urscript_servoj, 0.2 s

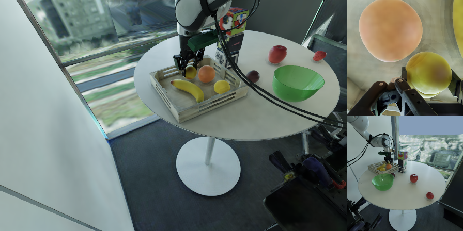R joints 14 48 4 -75 -3 124 12, 715 214 43, -1 0 -100, -13 99 0, 56. Camera 162 535 449, 63 -26 -73, -45 -89 -7
servoj([0.2425, 0.8465, 0.0652, -1.3094, -0.0575, 2.1688, 0.2121])
rq_move(93)

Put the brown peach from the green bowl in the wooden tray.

servoj([0.2537, 0.8711, 0.0634, -1.2787, -0.0569, 2.1652, 0.2212])
rq_move(209)
